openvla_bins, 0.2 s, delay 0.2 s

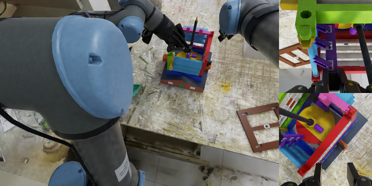R 322 -210 685, -16 29 94, 92 -29 24, 33. L 193 -183 750, 76 44 49, 30 -89 34, 14. Camera 885, -13 -40 -91

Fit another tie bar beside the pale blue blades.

128 128 128 128 128 128 95 128 129 128 128 128 128 0
